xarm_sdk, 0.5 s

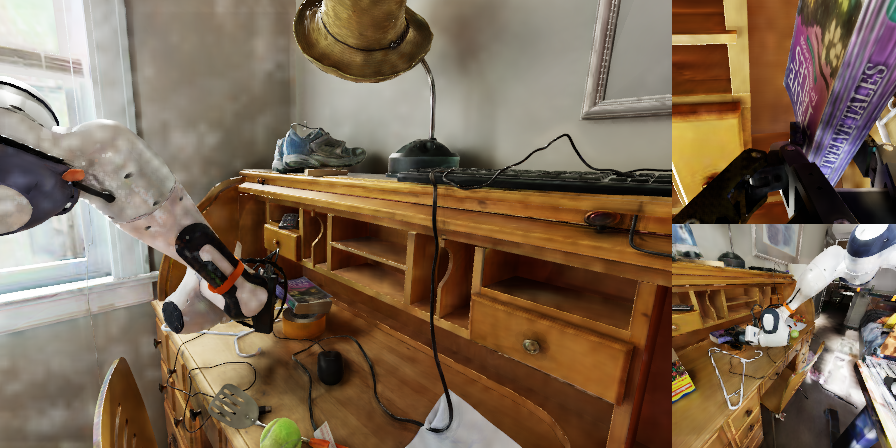R 825 0 98, 97 16 -16, -15 -2 -99, 34. Camera 222 -675 459, 77 61 -19, 62 -78 2
arm.set_servo_cartesian([825.4, 0.1, 98.0, -99.0, 0.2, -80.5])
arm.set_gripper_position(350)

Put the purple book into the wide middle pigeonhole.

arm.set_servo_cartesian([764.5, -30.1, 152.8, -93.9, -2.9, -70.9])
arm.set_gripper_position(0)
